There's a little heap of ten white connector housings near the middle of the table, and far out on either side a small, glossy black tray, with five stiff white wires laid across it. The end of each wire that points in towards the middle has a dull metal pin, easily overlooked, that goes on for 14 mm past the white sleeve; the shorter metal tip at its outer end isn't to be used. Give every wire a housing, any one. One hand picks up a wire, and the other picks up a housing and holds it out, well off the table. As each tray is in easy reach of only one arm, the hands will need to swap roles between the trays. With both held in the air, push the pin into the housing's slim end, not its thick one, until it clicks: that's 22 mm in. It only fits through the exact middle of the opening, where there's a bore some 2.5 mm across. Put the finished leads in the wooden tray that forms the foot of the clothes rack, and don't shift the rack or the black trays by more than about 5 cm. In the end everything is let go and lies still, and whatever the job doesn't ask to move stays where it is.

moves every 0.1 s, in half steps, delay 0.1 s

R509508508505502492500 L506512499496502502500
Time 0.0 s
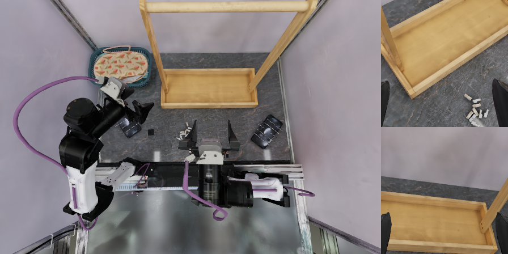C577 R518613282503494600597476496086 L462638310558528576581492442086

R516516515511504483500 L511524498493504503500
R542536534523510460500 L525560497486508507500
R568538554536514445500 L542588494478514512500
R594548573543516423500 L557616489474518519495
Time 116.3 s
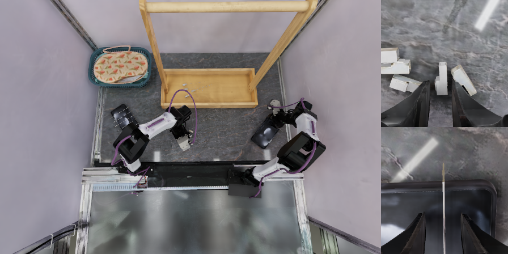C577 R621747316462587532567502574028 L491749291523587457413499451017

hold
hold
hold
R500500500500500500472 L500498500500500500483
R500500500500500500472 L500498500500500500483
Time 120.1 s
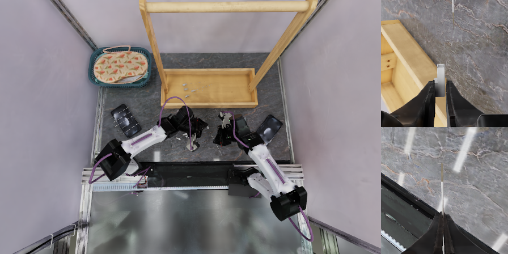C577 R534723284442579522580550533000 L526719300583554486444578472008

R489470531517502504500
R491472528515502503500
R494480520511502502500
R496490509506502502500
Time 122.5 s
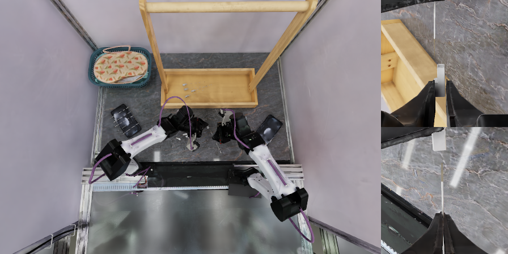C577 R532719289441576529580549535000 L526718300583554486444578472008

L503496502
hold
hold
hold
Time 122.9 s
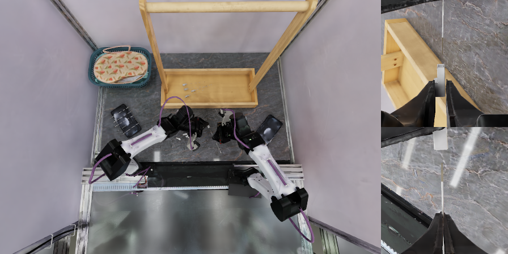C577 R532719289441576529580549535000 L527717301584553487446580473008

L498504499
L497506498
L497506498
L497506498
R498500499 L497506498498500503493
R498500499 L495508497497500505493
L495508497
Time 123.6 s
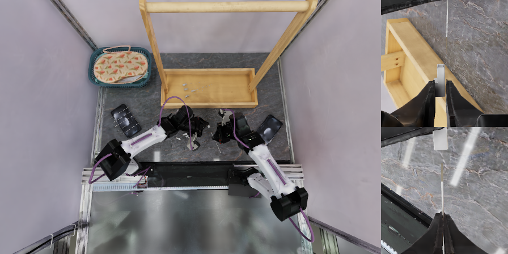C577 R532719289441576528580549535000 L527717301584552488446580474008

L497506498
L498504499
hold
hold
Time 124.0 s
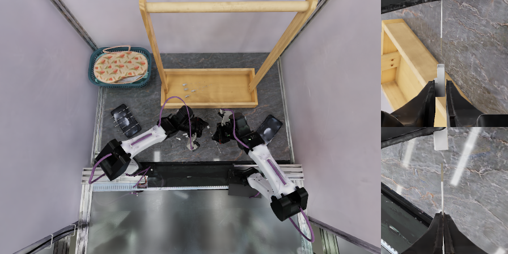C577 R532719289441576528580549535000 L526718301584553487445579473008

L503496502
L502494504
L504494505
L504494505
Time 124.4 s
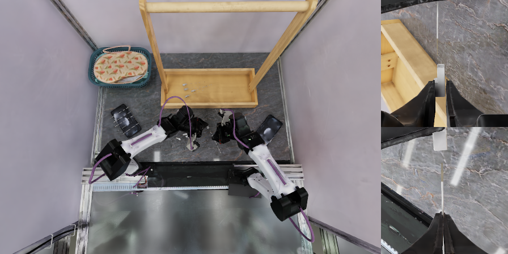C577 R532719289441576528580549535000 L526718300583554486444578472008

L503496502
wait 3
L508500488501502498493
L512500477500506500493
L512500477500506500493
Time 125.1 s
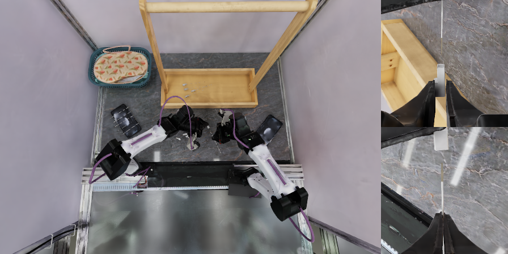C577 R532719289441576528580549535000 L527718300583554486444578472008

L509500482
L504500493
hold
hold
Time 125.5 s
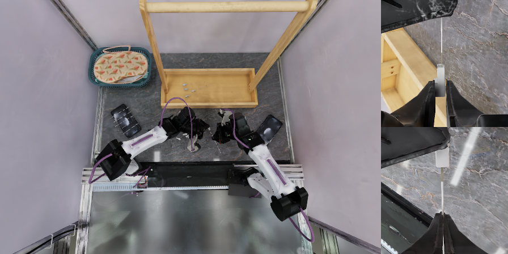C577 R532719289441576528580549535000 L528718298583554484444578474008

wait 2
R498502506
R495500511
R492500519
R489498524
R484488540508500503500 L504496486498506496493
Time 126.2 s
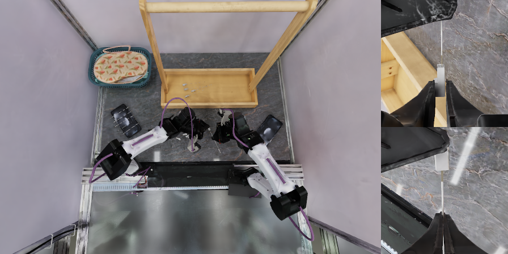C577 R532720289442576527580549534000 L528719298582555484443578473008

R481478552516502505500 L507492471494510494493
R476460573528504509500 L513490444487520491493
R476446589540506512500 L513490421479530491493
R472426609552508515500 L516486394472538489493
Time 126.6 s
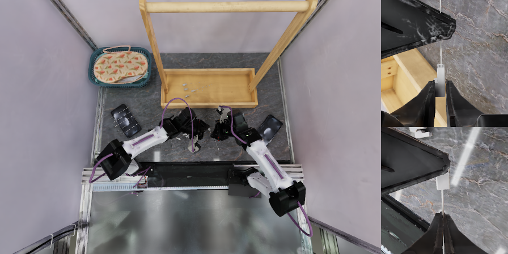C577 R531720292441576528580549534000 L528719298582555484443578473008

R467406629563508520500 L518484369465548487493
R468408627563508520500 L517484371465548487493
R468408622562508519500 L515484374467546488493
R466408621562508519500 L517484375467546488493
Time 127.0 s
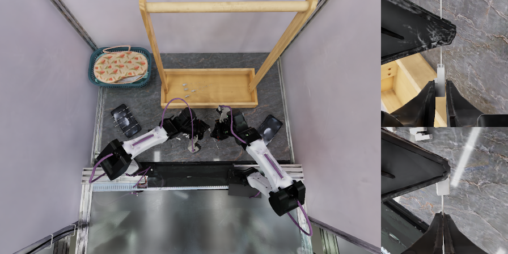C577 R530720293441576528580549535000 L528719297582555484443578473008

R466408621562508519500 L517484375467546488493
R475434586543504514500 L512488412478532490493
R482460553525502509500 L508492451485520493493
R489474528516500505500 L504492472492512495493
R495486504505498503500 L502494494498504496493
R498490499503498502500 L501494498499502497493
R503494492500500500500 L499494504502500497493
R502494494 L499494502
R503494495 L499494502
R502494494 L499494502
R502494494 L499494502
R502494494 L499494502
R502494494 L499494502
R502494494 L499494502
R502496494 L497496501
R500498493
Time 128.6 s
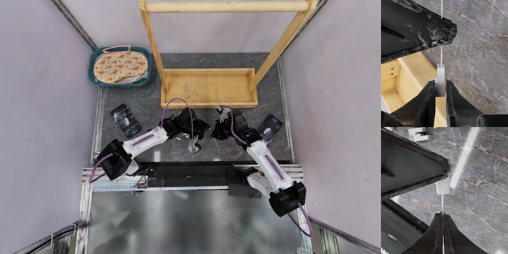C577 R531720293442576529581548535000 L528718297583554484444578474008

R499498494
R498500496
R498500496
hold
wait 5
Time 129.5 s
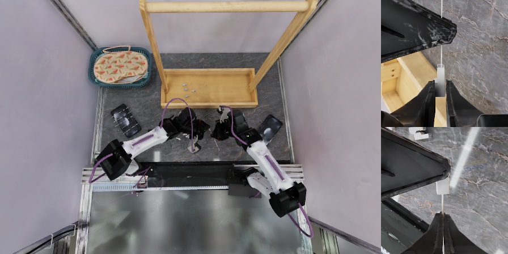C577 R531719292442576529580548535000 L528718297583554484444579474008

hold
hold
R501500498499498502517
R501500498499498502517
R500500500499500502515
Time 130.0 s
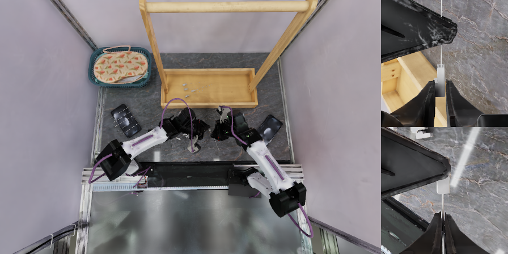C577 R530719291441576528580549535008 L528718297583554484444579474008

R502500508
R501500513
R504500512
R502500511
R508492510
R512486508
